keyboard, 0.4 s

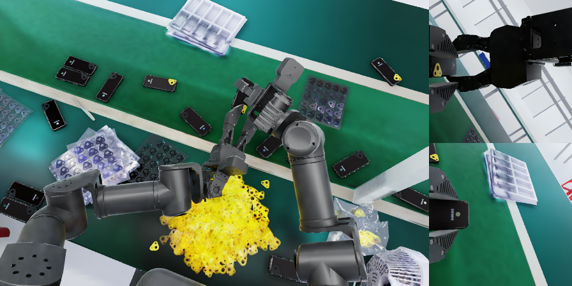R 99 832 507, -18 70 69, 81 50 -30, 46. L 89 824 424, 37 -4 93, 79 54 -29, 37. Camera 950, 0 93 37, 100 0 0

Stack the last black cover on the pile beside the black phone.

R> x46 L> a5 f11 w10 x1
